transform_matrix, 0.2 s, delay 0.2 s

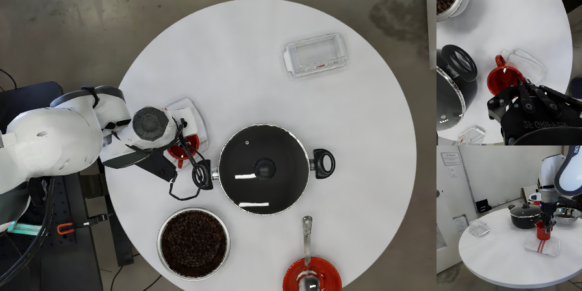R 450 65 87, 1 0 -100, -77 64 -1, 5. Camera 547 -76 1386, 2 7 -100, 98 -22 1
matrix: -0.642 -0.766 0.015 0.450 -0.766 0.642 0.001 0.065 -0.011 -0.010 -1.000 0.087; gripper: 0.005

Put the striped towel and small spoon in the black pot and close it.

matrix: -0.638 -0.770 0.004 0.449 -0.770 0.638 0.002 0.057 -0.004 -0.001 -1.000 0.081; gripper: 0.000
